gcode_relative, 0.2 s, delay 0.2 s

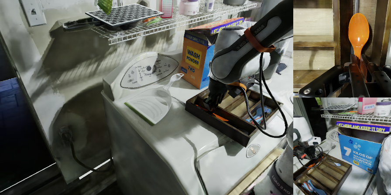R 342 -62 38, 0 0 -100, -9 100 0, 12. Camera -12 519 557, 67 -47 -58, -58 -82 0

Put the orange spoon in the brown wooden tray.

G91 G1 X-0.3 Y-0.2 Z-0.3 A0.0 B0.0 C0.0 S0.1
